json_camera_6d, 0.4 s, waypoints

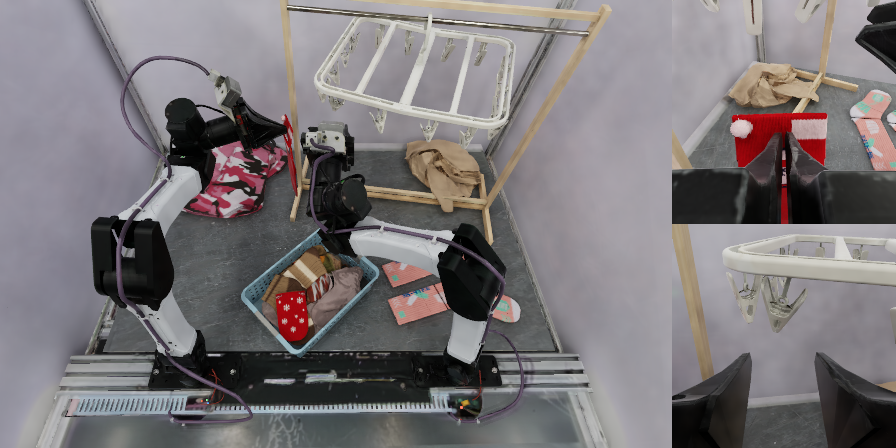R -5 -196 728, 10 -97 20, 99 9 -7, 45. L -123 -214 788, 94 -32 10, 32 77 -55, 1. Camera 891, 2 -57 -82
{"right": {"position": [-0.005, -0.196, 0.728], "rotation": [-0.045, -0.208, -0.977, 0.993, 0.093, -0.066], "gripper": 0.045}, "left": {"position": [-0.123, -0.214, 0.788], "rotation": [-0.096, -0.548, -0.831, 0.323, 0.772, -0.547], "gripper": 0.001}}

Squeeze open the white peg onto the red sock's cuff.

{"right": {"position": [-0.007, -0.195, 0.729], "rotation": [-0.050, -0.211, -0.976, 0.994, 0.088, -0.070], "gripper": 0.046}, "left": {"position": [-0.059, -0.213, 0.784], "rotation": [-0.168, -0.564, -0.809, 0.095, 0.807, -0.583], "gripper": 0.001}}
